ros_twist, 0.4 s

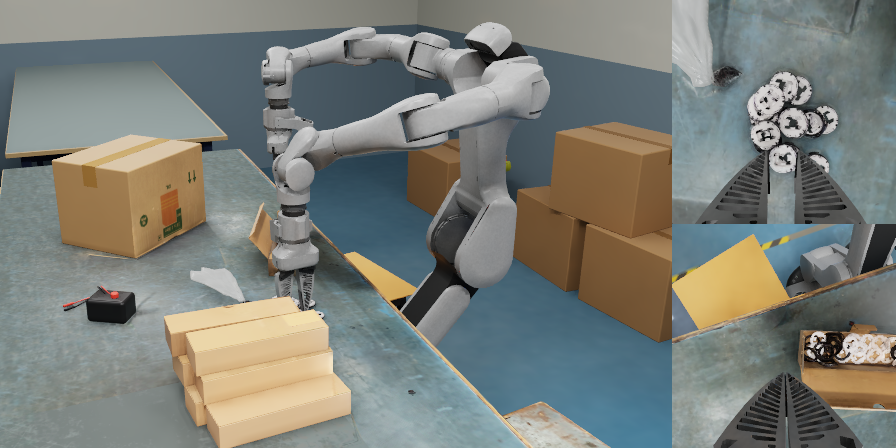R 409 -404 150, 0 0 -100, 31 95 0, 0. L 527 115 22, 0 0 -100, -99 -15 0, 35. Camera 993 1689 832, -32 -88 -34, -94 34 0

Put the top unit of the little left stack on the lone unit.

right_twist: {linear: {x: 0.000, y: 0.000, z: 0.000}, angular: {x: 0.00, y: 0.00, z: 0.00}}
right_gripper: {position: 0.000}
left_twist: {linear: {x: -0.073, y: 0.014, z: 0.039}, angular: {x: -0.01, y: 0.00, z: -0.56}}
left_gripper: {position: 0.031}
